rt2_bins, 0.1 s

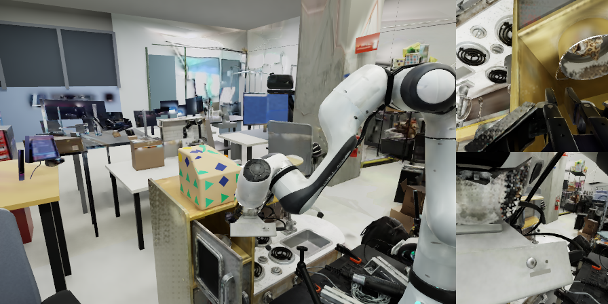R 463 324 363, 53 -25 -81, 47 88 3, 18. Camera -202 808 853, 81 -52 -26, -54 -84 0

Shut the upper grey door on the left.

0 123 140 139 134 127 120 223
